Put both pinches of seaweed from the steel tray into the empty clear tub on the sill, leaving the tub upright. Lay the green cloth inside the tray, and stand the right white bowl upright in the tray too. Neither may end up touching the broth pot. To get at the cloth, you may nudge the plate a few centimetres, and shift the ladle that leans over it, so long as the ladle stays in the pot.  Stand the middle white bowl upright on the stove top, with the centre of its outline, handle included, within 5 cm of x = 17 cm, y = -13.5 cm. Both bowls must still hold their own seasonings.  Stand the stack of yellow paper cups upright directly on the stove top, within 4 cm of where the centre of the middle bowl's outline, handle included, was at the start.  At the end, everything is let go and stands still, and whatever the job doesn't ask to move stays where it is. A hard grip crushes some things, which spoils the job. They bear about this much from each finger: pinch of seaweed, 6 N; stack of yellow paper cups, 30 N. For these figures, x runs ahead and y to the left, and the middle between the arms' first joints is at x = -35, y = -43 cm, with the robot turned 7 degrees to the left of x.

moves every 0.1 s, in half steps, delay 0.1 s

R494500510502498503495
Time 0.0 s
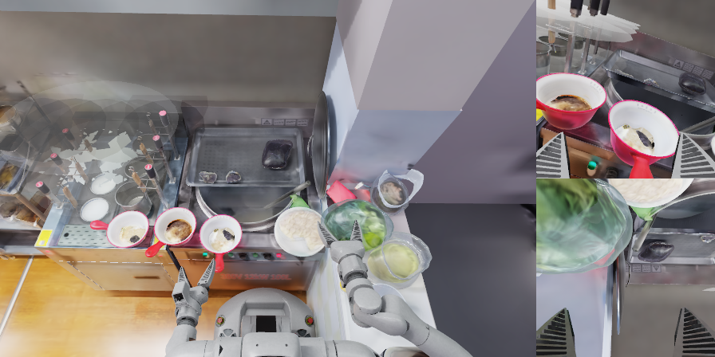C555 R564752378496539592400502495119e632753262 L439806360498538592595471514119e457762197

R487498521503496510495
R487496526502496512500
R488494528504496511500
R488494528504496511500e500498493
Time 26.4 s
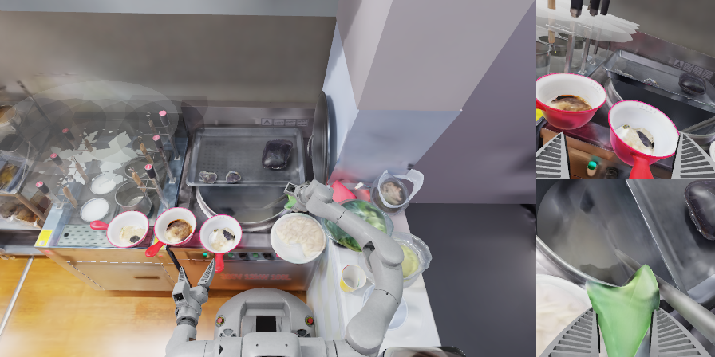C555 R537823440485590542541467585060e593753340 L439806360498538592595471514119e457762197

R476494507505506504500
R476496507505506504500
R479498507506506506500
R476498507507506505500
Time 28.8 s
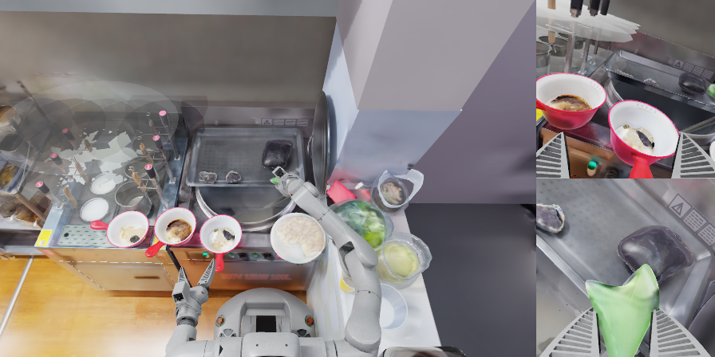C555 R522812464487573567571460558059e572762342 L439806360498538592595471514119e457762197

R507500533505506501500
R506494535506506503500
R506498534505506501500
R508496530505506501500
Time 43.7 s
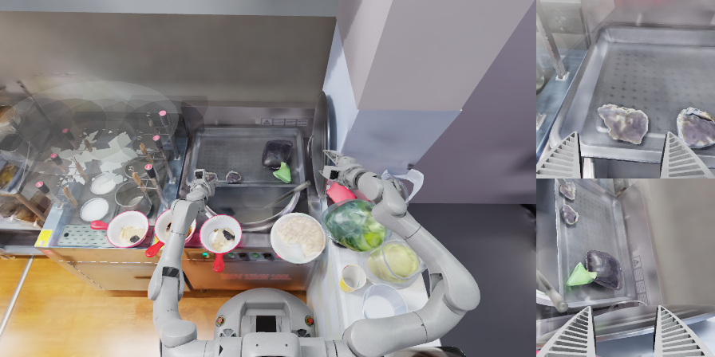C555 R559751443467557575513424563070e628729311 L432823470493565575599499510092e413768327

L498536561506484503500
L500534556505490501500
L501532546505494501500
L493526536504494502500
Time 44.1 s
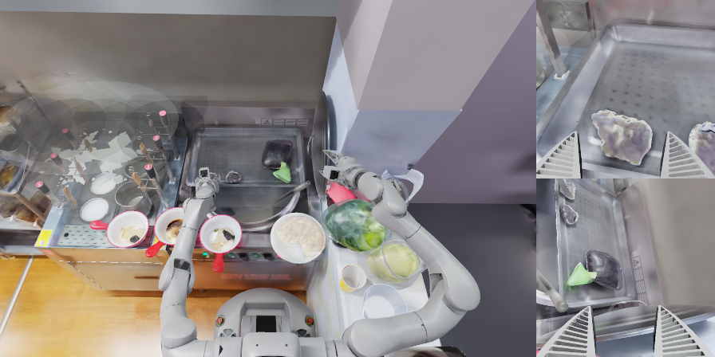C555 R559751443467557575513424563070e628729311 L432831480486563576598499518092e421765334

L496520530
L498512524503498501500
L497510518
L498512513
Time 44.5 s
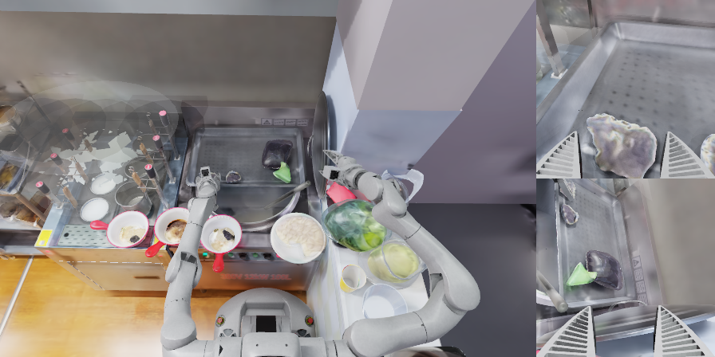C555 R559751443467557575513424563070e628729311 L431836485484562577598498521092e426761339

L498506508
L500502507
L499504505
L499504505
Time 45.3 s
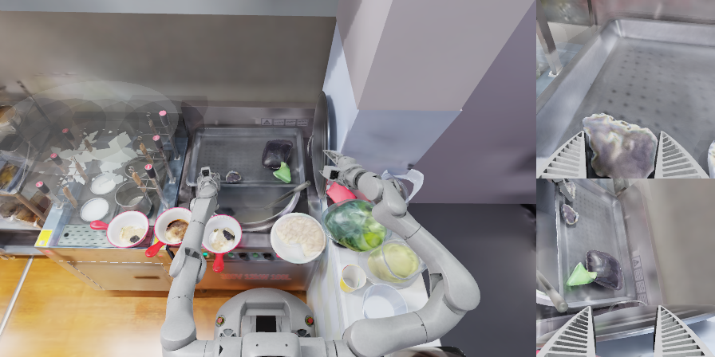C555 R559751443467557575513424563070e628729311 L431839487484562577598498522073e430757341

hold
hold
hold
L497502499498504501500
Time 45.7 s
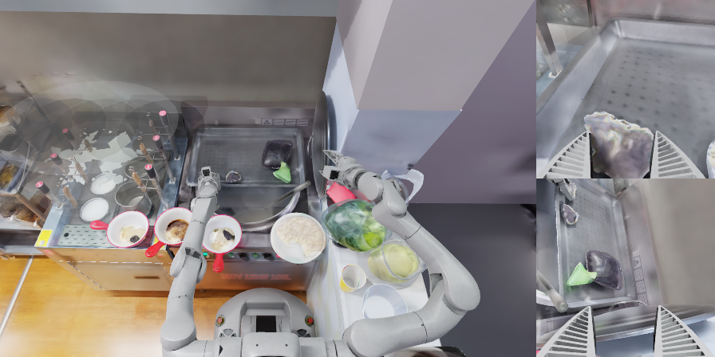C555 R559751443467557575513424563070e628729311 L431839487483562577598499522068e430757342

L499502498497508499500
L497500499496522500500
L499498498494534501500
L494498497500536500500
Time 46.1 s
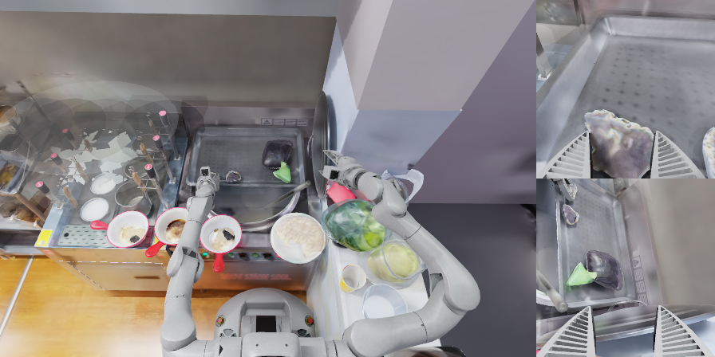C555 R559751443467557575513424563070e628729311 L432839487492563577599500510068e427756341

L489498497507534500500
L487500498505518501514
L489502497500504500514
L499500498500502500508
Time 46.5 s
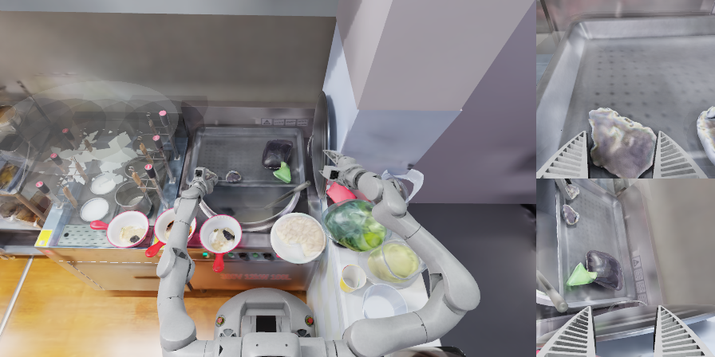C555 R559751443467557575513424563070e628729311 L431839486506562579600500493077e422754340

L503498501
hold
hold
L503502498497490499500
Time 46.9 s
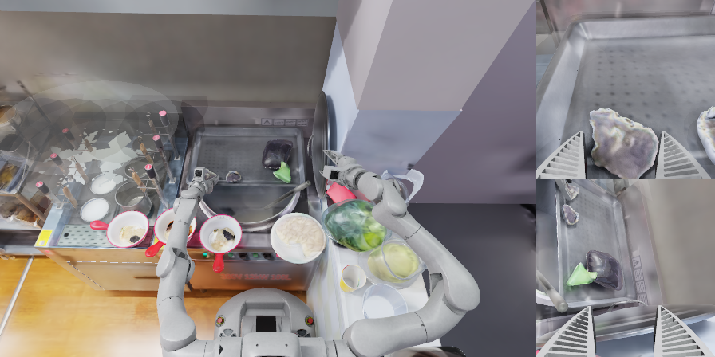C555 R559751443467557575513424563070e628729311 L431839486506562579600500492081e422754340

L503502498495480499500
L519502496494474497500
L521500497493470495500
L525500499495482496500
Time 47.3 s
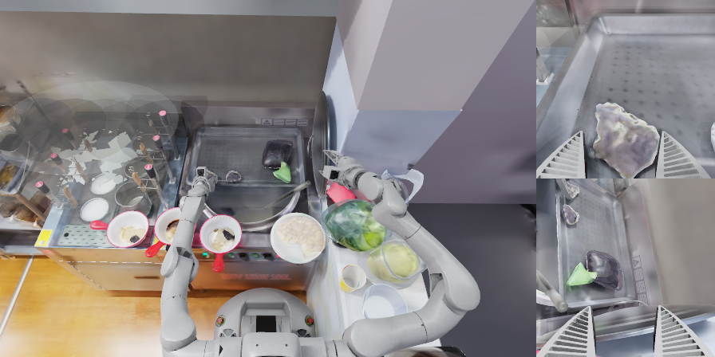C555 R559751443467557575513424563070e628729311 L429839486493564576600502508081e425755341

L522498501498496497500
L512498500
L507500500
L507500500
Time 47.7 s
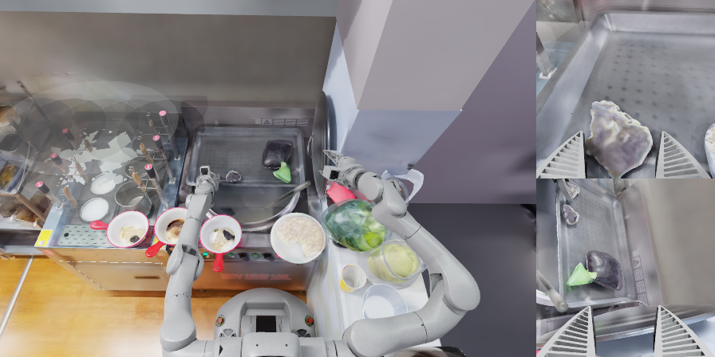C555 R559751443467557575513424563070e628729311 L431839486490565575599501513081e428754342

L507498500
L507498500
L504498500
hold
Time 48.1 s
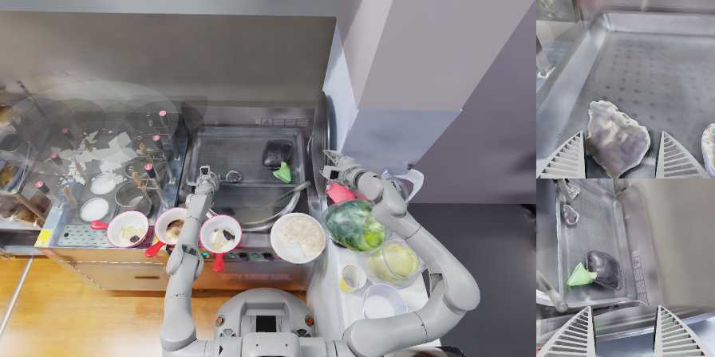C555 R559751443467557575513424563070e628729311 L432839486490565575599500512081e428754342

hold
L497504499
hold
hold
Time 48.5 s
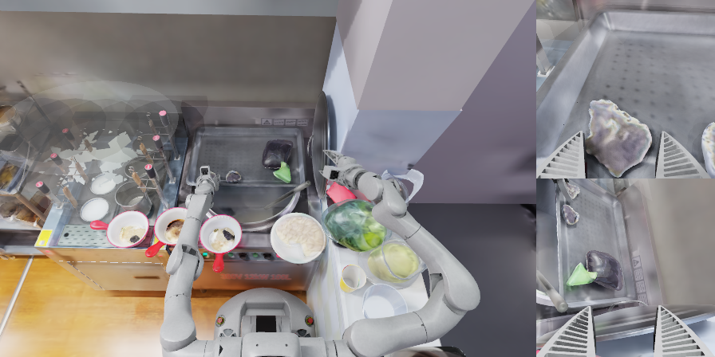C555 R559751443467557575513424563070e628729311 L432839486490566575599500513081e428754342

hold
hold
L499498505504504500500
L495498507507506500500
L487502505506506503500
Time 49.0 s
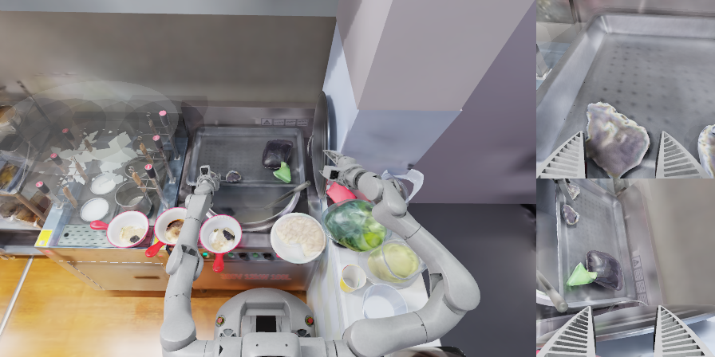C555 R559751443467557575513424563070e628729311 L432838487492564576599499511081e428754342

L487504505506508503500
L483502507506508503500
L483504503505504504484
L485506497502500503484
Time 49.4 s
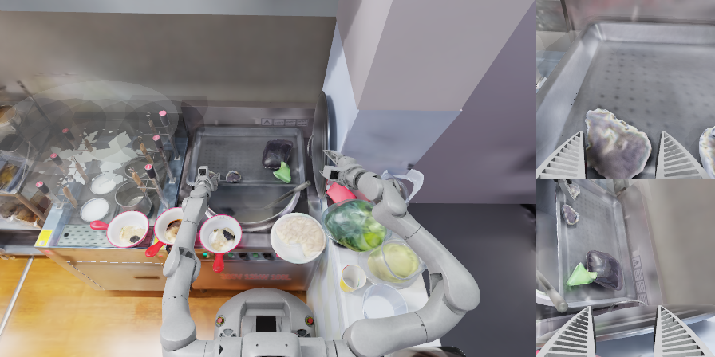C555 R559751443467557575513424563070e628729311 L432838488496560580600498506077e426756341

L491504496499500503493
L492502498
L493502500
L493500500
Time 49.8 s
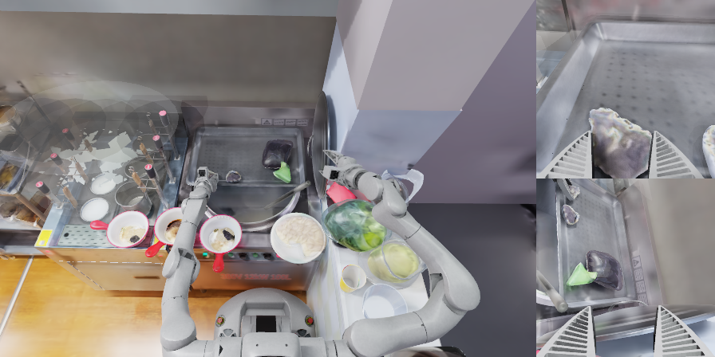C555 R559751443467557575513424563070e628729311 L431839488496560580600498506064e425756340

L496500500
hold
hold
hold
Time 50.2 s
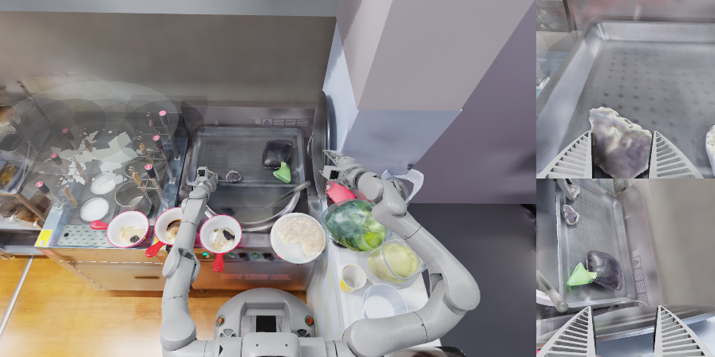C555 R559751443467557575513424563070e628729311 L430839488496560580600499506064e425756340

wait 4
L500498500500500500495
L500500500500500500495
hold
hold
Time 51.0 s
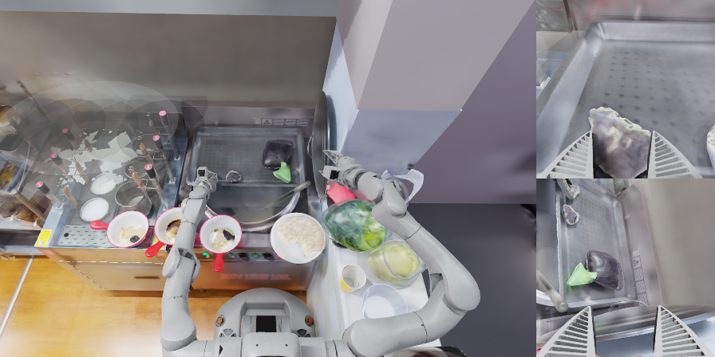C555 R559751443467557575513424563070e628729311 L430839488496560580600499506061e425756340

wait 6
L501464495
L501428490
L525432483500504500500
L547452482499510498500
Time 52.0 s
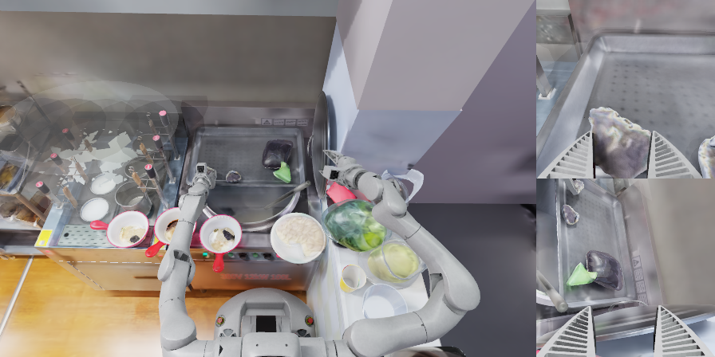C555 R559751443467557575513424563070e628729311 L430829487495560580600501506061e421758338

L568472486498512497500
L572480489499512498500
L581484488501514497500
L584488489501514497500
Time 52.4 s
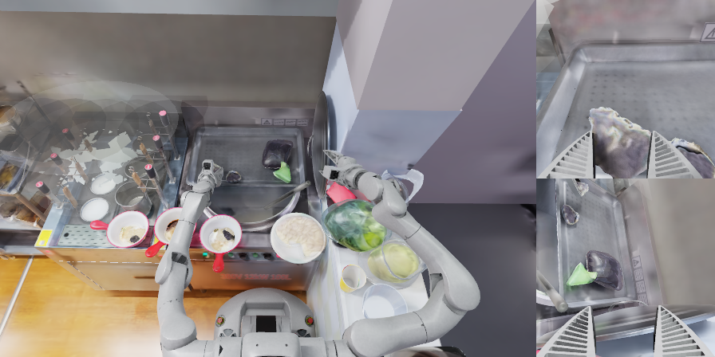C555 R559751443467557575513424563070e628729311 L442822486501559580600501498061e419759336

L584488489498514497500
L584486489498514497500
L585480491499514498500
L587480491499514498500
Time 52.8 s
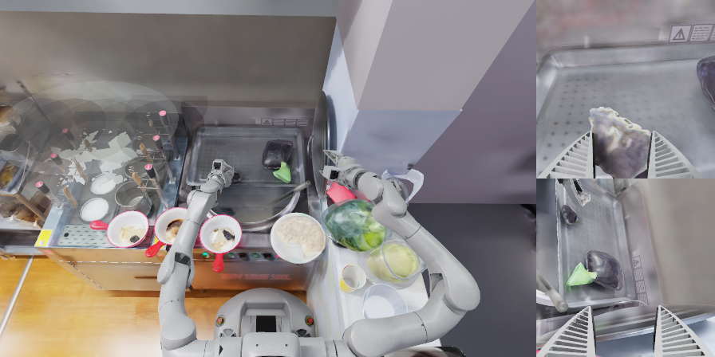C555 R559751443467557575513424563070e628729311 L456819484508560580599501490061e421760337

L587478491500514496500
L586476490500514496500e522504506
L586478490501516497500e523502508
L582480490500514500500
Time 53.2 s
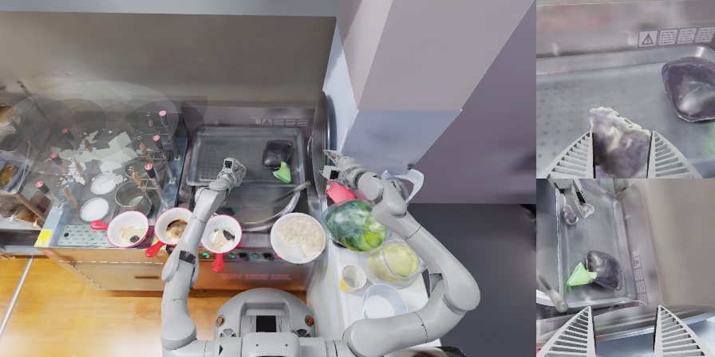C555 R559751443467557575513424563070e628729311 L471815483516559579598500481061e425759339

L576480491500514500500
L578474495500514500500
L575476494500514500500
L574478492500512500500
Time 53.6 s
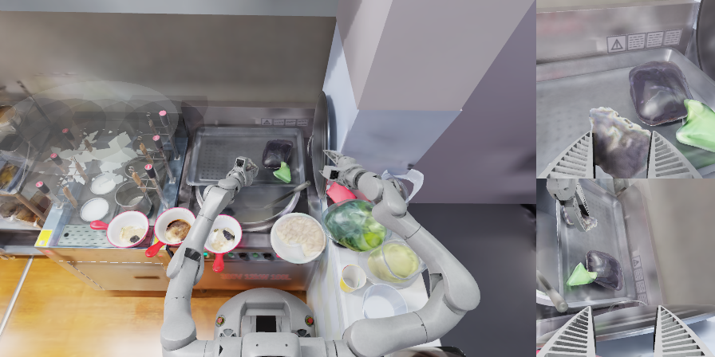C555 R559751443467557575513424563070e628729311 L486811481523559577596500471061e429757341

L572480493500512500500
L574480492500514500500
L571478491502514499500
L571476491502512499500
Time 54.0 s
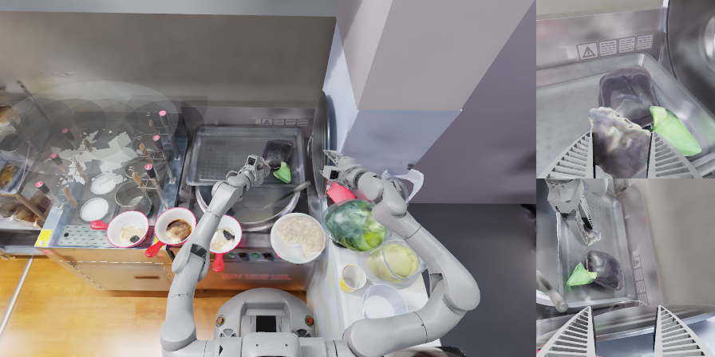C555 R559751443467557575513424563070e628729311 L501807480530559575593499463061e433754344

L571476491500512500500
L573472486502514499500
L569470479503516498500e517500502
L567470476503516498500
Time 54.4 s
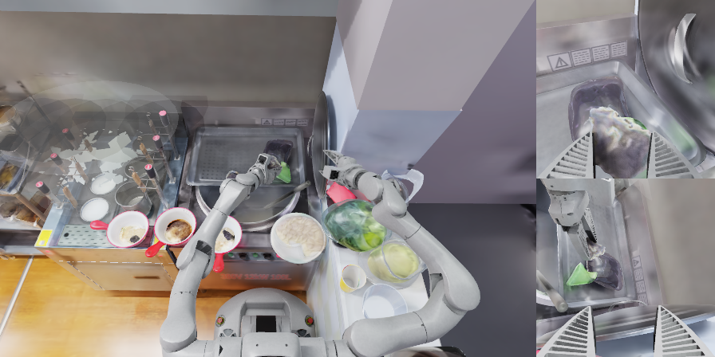C555 R559751443467557575513424563070e628729311 L514802478537558572589499455061e437751346

L569474467503516498500
L564472463503518498500
L560470461503518498500
L552470459504516495500
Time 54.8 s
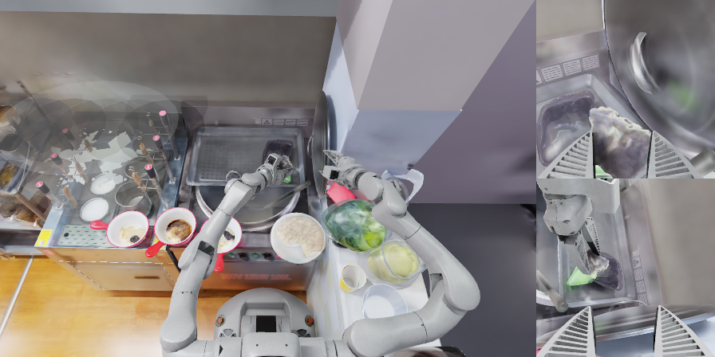C555 R559751443467557575513424563070e628729311 L527795472546555569583500445061e439752346

L554468453504516495500
L555474448503518494500
L554474441503520494500
L546474439503518494500
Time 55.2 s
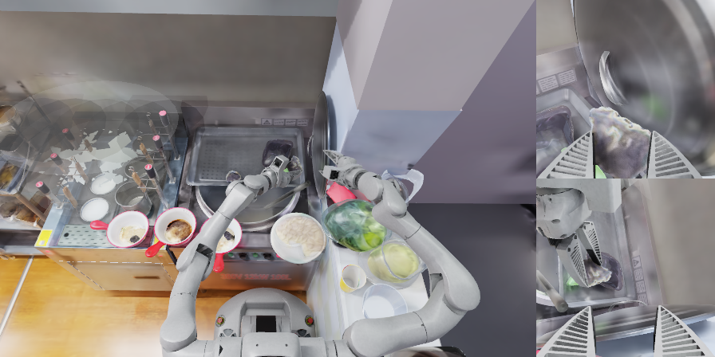C555 R559751443467557575513424563070e628729311 L537788464555551566577500436061e436754345

L543476438503518494500
L536480431501518495500
L528482424501516495500
L522484423501516495500
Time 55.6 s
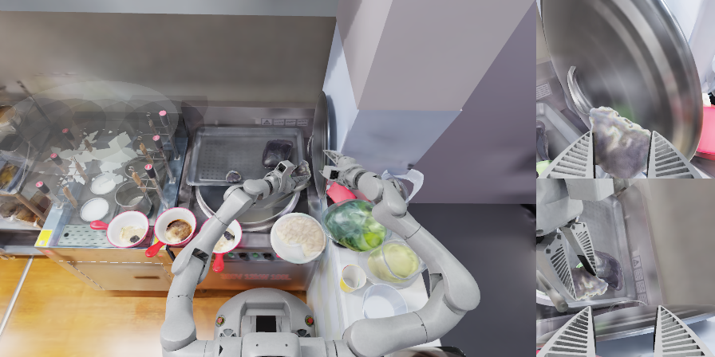C555 R559751443467557575513424563070e628729311 L544781452564546561569501427061e432757342

L515488422500516496500
L507490420500514496500
L504492419500514496500
L503496417500514496500
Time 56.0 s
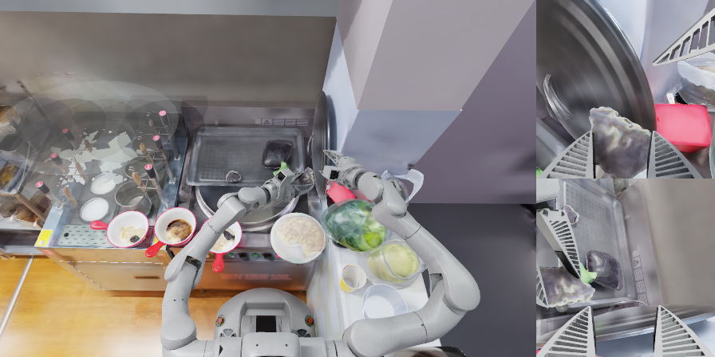C555 R559751443467557575513424563070e628729311 L546777438571543556561501421061e426761338

L502496416500514496500
L502496416500514496500
L505496416500512496500
L507498415498512497500
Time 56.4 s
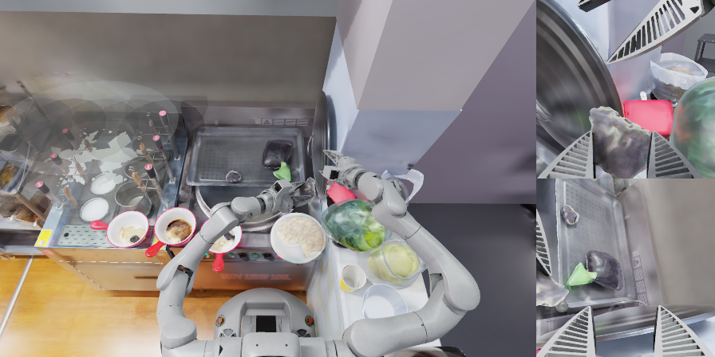C555 R559751443467557575513424563070e628729311 L546774424577540550555501416061e419765333

L507498415499514498500
L511498418500514500500e471500482
L516500415498514501500e475496484
L516498419498512501500
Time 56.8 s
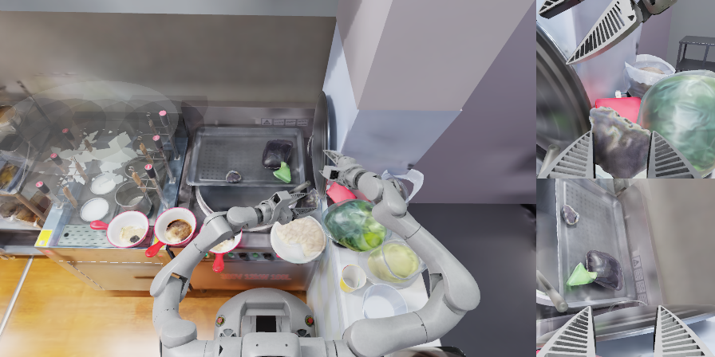C555 R559751443467557575513424563070e628729311 L547772409581539544548501412061e415768329

L520500419498512501500
L525502419497514502500
L527502418498514504500e493488504
L531500422499512505500e498480513
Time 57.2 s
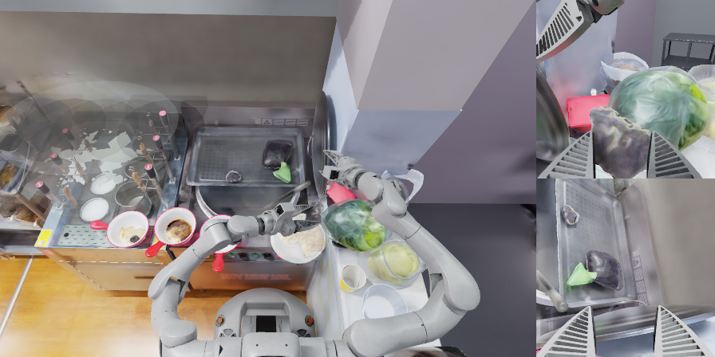C555 R559751443467557575513424563070e628729311 L551772394584540537540501409061e414768327

L533498428500512507500
L534500427499512505500
L544502424497512506500
L549506424496512509500e531476533
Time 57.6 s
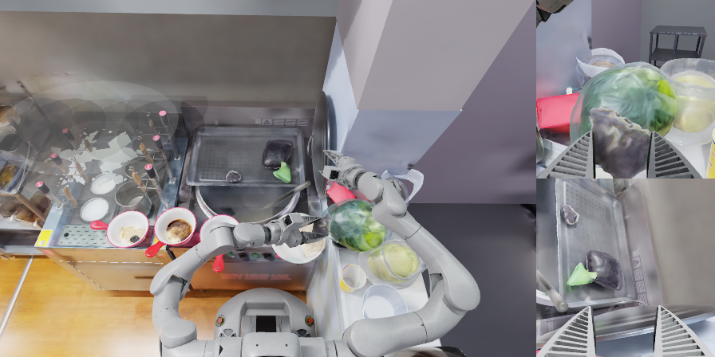C555 R559751443467557575513424563070e628729311 L557772382584544532535502406061e416766331

L549502424496514509500e529464539
L542498444499510510500
L548504438499510510500
L552504433497512511500e549462537
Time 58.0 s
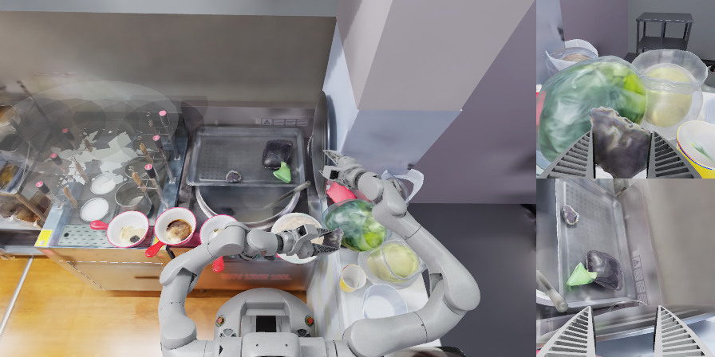C555 R559751443467557575513424563070e628729311 L566774369582551525528502404061e425762337

L551506432497512511500e542444541
L547498445499508510500
L548498443499510510500
L550500439497512511500e548434532
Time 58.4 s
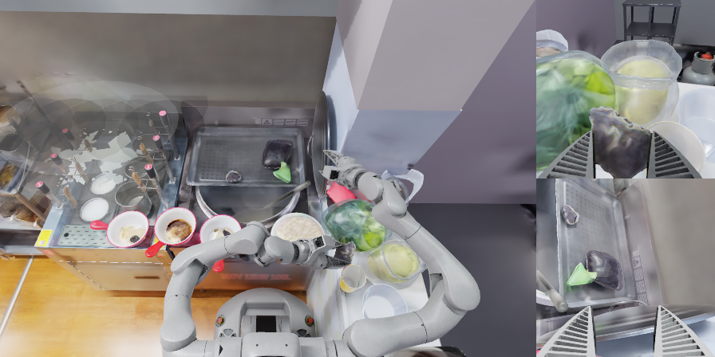C555 R559751443467557575513424563070e628729311 L576776357579558519522503402061e435754344

L550502434497510511500e545424530
L547496445498508508500
L548498443498510508500
L548504435497510511500e557424516
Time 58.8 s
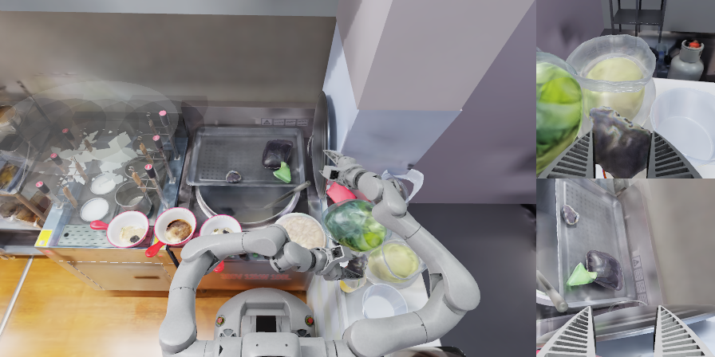C555 R559751443467557575513424563070e628729311 L586778346576564514515503401061e446742349

L547504434495510512500e557410511
L546498444497510511500
L548502438497510511500
L548508431497510511500e567428489
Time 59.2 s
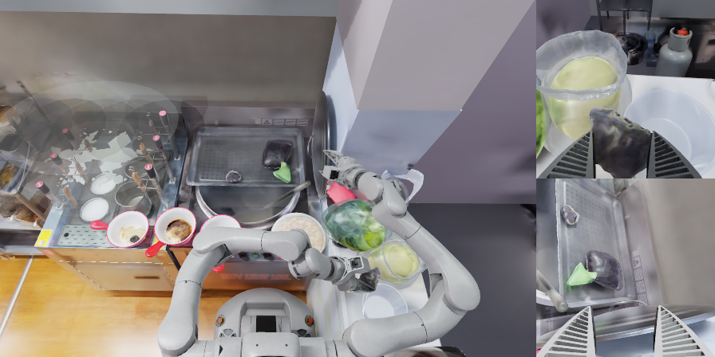C555 R559751443467557575513424563070e628729311 L595779335571570508509502400060e458729350

L545520437497510511500e563434485
L544526447498508508500
L541534447496508509500
L534548462499506505500e547492482
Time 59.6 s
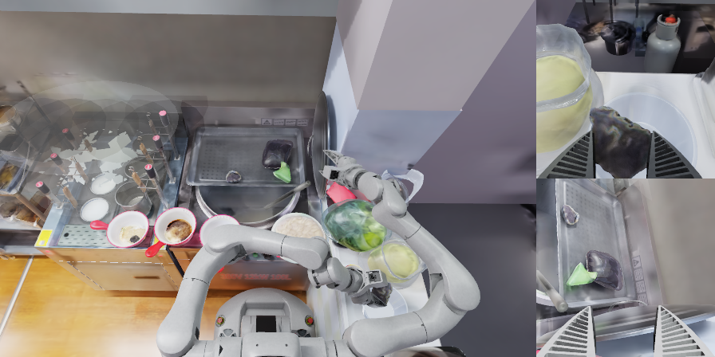C555 R559751443467557575513424563070e628729311 L604784324566575502503500400060e470720348

L527562478500504504500e532508488
L522560485
L513540486
L507534489
